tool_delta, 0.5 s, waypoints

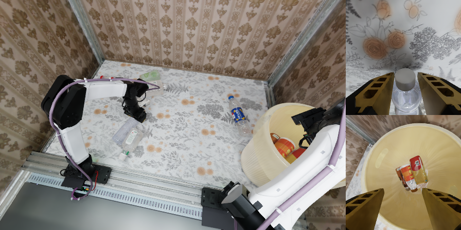R 396 416 195, 41 86 31, 31 19 -93, 75. L -192 727 443, 0 100 -1, 85 -1 -52, 46. Camera 751, 0 84 54, 100 0 0

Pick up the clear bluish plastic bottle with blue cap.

R475475477511501496518 L501499499501501500454
